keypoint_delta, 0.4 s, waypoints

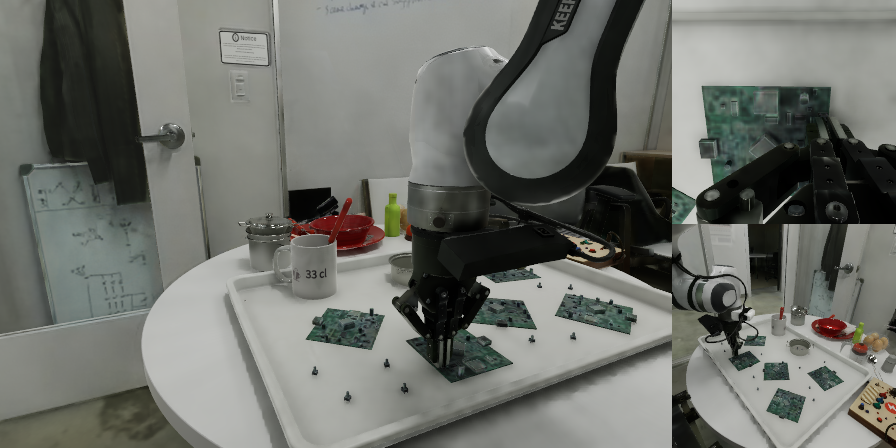R 123 279 430, 1 100 -1, -93 1 -37, 2. Camera 305, 0 25 97, 100 2 0

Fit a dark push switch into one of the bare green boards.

R500502501496501498504501501
